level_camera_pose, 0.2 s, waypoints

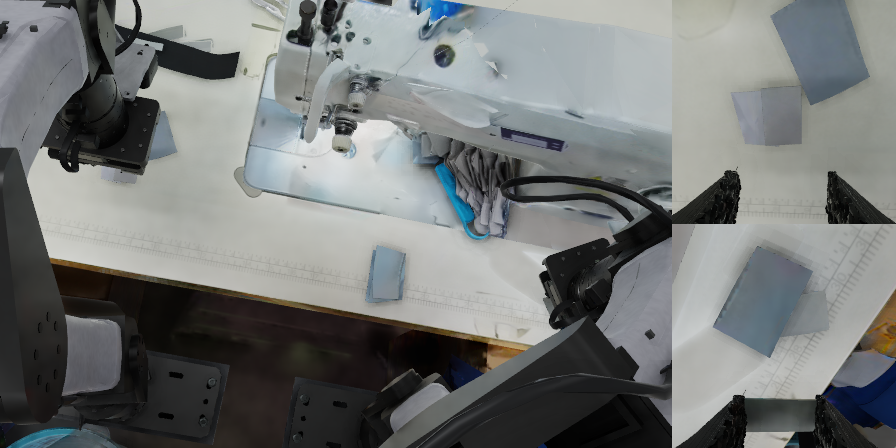R 326 652 108, 13 99 4, 31 -1 -95, 35. L -155 652 258, -1 100 0, 99 1 -15, 44. Camera 708, 11 95 28, 99 -12 0
R582663277513599504531499405035 L461663315499600500599501485044

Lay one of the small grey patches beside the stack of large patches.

R582663277513599504531499405032 L461663314500600500599500484044
